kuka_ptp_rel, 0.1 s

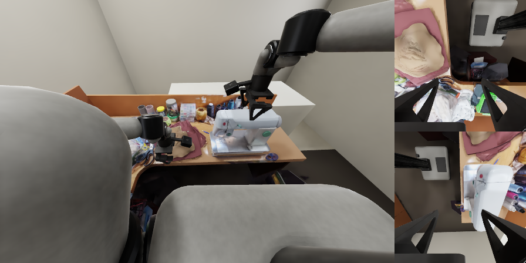R joints -101 57 -80 -117 22 50 -75, 420 -141 402, 0 0 -100, 100 0 0, 89. L joints -56 74 -75 -141 -6 59 -57, 352 192 210, 2 2 -100, -100 -3 -2, 89. Torso joints 659. Base. Camera 63 62 653, 70 -1 -72, -1 -100 0

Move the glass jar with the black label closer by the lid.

SET_base({forward 4.6, left -0.3, turn_left 0.00})
